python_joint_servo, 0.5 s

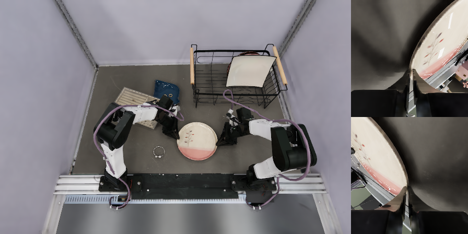R joints 7 85 31 -21 -35 23, 194 -169 22, 12 60 -79, -14 -78 -61, 5. L joints -33 109 61 -27 31 -27, 232 38 20, -10 -56 -82, -14 -81 57, 6. Camera -160 18 946, 48 3 -88, 0 -100 -3
right.servo_j([0.131, 1.487, 0.544, -0.368, -0.616, 0.394])
right.gripper.move(0.005)
left.servo_j([-0.576, 1.903, 1.061, -0.463, 0.547, -0.472])
left.gripper.move(0.006)

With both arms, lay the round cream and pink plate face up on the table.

right.servo_j([0.127, 1.490, 0.548, -0.381, -0.618, 0.374])
right.gripper.move(0.017)
left.servo_j([-0.577, 1.902, 1.062, -0.470, 0.537, -0.466])
left.gripper.move(0.017)
